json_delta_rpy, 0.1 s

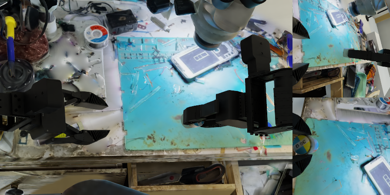R 489 -76 87, 14 51 -85, 38 -82 -43, 36. L 425 103 88, 46 -76 -46, -89 -38 -25, 47. Camera 0 10 872, 54 3 -84, 26 -96 14

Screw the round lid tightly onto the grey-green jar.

{"right": {"position": {"x": 4.0, "y": -9.4, "z": -3.5}, "rotation": {"roll": -3.2, "pitch": 1.8, "yaw": -2.2}, "grip": 0.00}, "left": {"position": {"x": -4.5, "y": 10.1, "z": -0.7}, "rotation": {"roll": 0.8, "pitch": 2.1, "yaw": 1.7}, "grip": 0.50}}
